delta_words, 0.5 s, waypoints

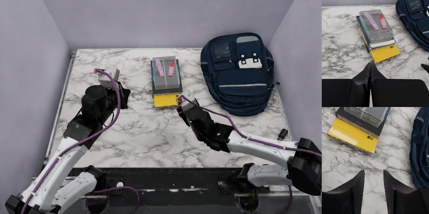R 114 794 442, -26 37 89, 85 -35 40, 33. L -127 671 450, 36 25 90, 93 -22 -31, 0. Camera 958, 0 87 49, 100 0 0

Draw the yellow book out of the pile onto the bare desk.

R left 52 down 81 away 20 tipaway 10 ccw 6 tipright 32 close 1 L right 85 down 105 away 62 tipnear 9 cw 11 tipleft 14
